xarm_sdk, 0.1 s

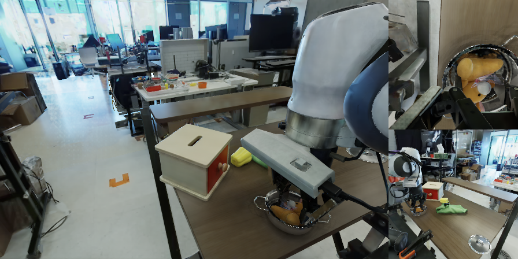R 456 177 29, -1 -1 -100, 99 10 -1, 46. Camera 269 454 353, 84 -30 -45, -35 -93 -3
arm.set_servo_cartesian([456.1, 176.5, 29.1, -179.2, 0.6, 96.0])
arm.set_gripper_position(441)

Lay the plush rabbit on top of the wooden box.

arm.set_servo_cartesian([458.9, 176.4, 28.2, -180.1, 0.0, 96.9])
arm.set_gripper_position(444)
